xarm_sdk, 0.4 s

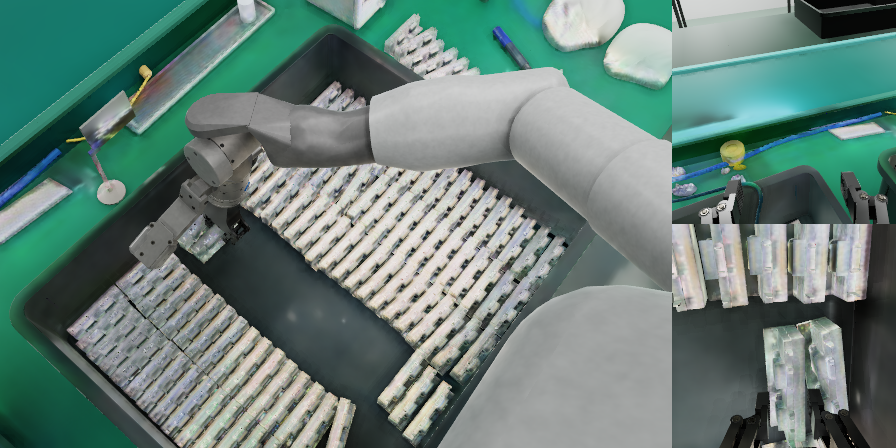R 530 -161 53, 20 6 -98, 98 -5 20, 28. L 470 327 352, 93 -27 -24, -27 -96 1, 72. Camera 139 58 907, 27 -35 -90, -79 -62 0
right.set_servo_cartesian([530.4, -160.8, 53.3, 168.7, -4.1, 88.0])
right.set_gripper_position(330)
left.set_servo_cartesian([470.3, 326.8, 351.5, 176.5, -76.3, -12.5])
left.set_gripper_position(850)

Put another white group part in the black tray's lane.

right.set_servo_cartesian([520.3, -181.7, 97.9, 167.8, -3.1, 87.2])
right.set_gripper_position(323)
